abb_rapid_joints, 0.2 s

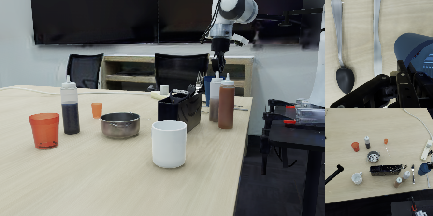R joints -2 1 -2 -154 14 155 -15, 411 -20 128, 1 10 -99, 6 99 10, 5. Camera 144 1145 257, 40 -89 -21, -91 -41 0
MoveAbsJ [-2.2,0.8,-1.7,-153.9,14.2,154.7,-14.5], vmax, fine, tool0;
g_MoveTo 4.8;

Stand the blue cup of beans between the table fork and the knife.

MoveAbsJ [-2.2,1.2,-1.7,-153.4,14.2,154.2,-14.4], vmax, fine, tool0;
g_MoveTo 0.2;
